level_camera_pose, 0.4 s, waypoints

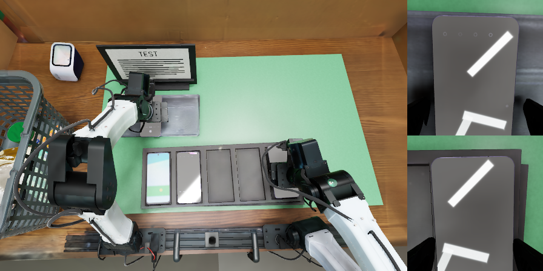R 247 703 131, 0 95 32, 100 -1 4, 76. L -189 760 346, -1 94 33, 100 0 2, 94. Camera 791, 0 94 33, 100 0 0
R562676283500595532600499504076 L453690336499594533600500502094

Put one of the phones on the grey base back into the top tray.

R563678283500594535600499503064 L453690336499594533600501502095
